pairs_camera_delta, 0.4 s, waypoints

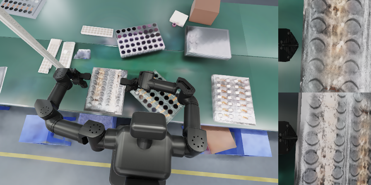R -110 -22 1192, -45 25 86, 6 -95 31, 0. L -469 -57 1193, 2 30 95, -6 95 -30, 0. Camera 1177, 1 -31 -95

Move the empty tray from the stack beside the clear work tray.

R: position x=+0 y=+8 z=+18 rotation rx=-0.2 ry=+0.1 rz=+0.0 | L: position x=+2 y=+6 z=+19 rotation rx=-0.2 ry=+0.1 rz=+0.1
